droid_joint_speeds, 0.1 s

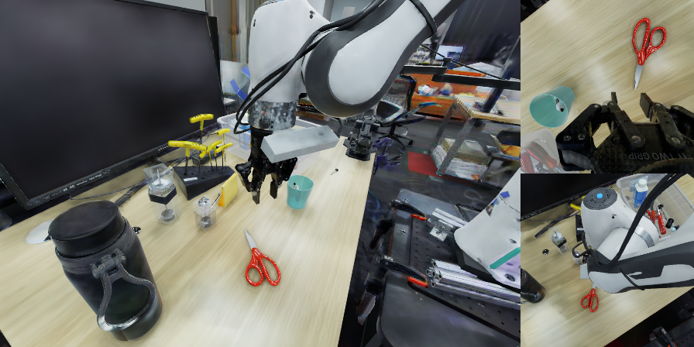R joints 15 14 12 -128 -3 142 55, 484 251 119, -2 0 -100, 46 89 -1, 42. Camera 303 578 420, 43 -72 -54, -83 -55 6

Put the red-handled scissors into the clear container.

[0.14, 0.18, 0.00, 0.01, -0.04, 0.16, 0.19, 0.48]
